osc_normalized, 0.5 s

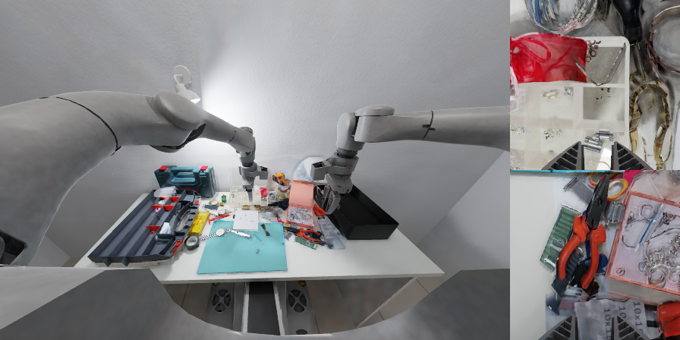R 189 -269 155, 0 0 -100, 100 -4 0, 26. L 380 47 44, 14 -4 -99, -99 -4 -14, 22. Base. Camera -238 24 585, 86 0 -50, 0 -100 0

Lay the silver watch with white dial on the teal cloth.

[0.000, 0.000, 0.000, 0.000, 0.000, 0.000, 0.56, -0.027, -0.002, 0.056, 0.012, 0.003, -0.033, 0.65, 0.000, 0.000, 0.000]
